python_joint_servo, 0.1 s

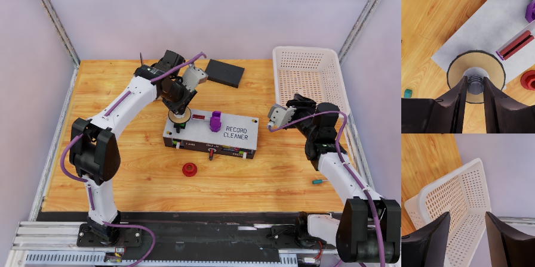R joints -1 67 35 15 -22 -74, 389 -278 207, 88 37 -29, 40 -26 88, 45. L joints -26 109 99 -51 12 23, 391 90 165, 32 -39 -86, -79 -62 -1, 20. Camera -171 17 974, 50 1 -87, 1 -100 0
right.servo_j([-0.011, 1.177, 0.604, 0.263, -0.392, -1.297])
right.gripper.move(0.045)
left.servo_j([-0.456, 1.905, 1.725, -0.899, 0.213, 0.402])
left.gripper.move(0.020)

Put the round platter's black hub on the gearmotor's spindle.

left.servo_j([-0.423, 1.954, 1.806, -1.060, 0.390, 0.801])
left.gripper.move(0.000)
